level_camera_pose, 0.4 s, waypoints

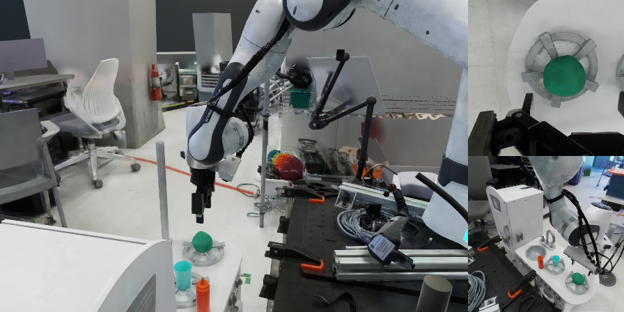R -91 547 930, 0 100 0, -17 0 -99, 88. Camera 688, 0 36 93, 100 0 0
R477637482500600500483500401088

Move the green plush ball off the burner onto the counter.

R476660483500600500483500401088
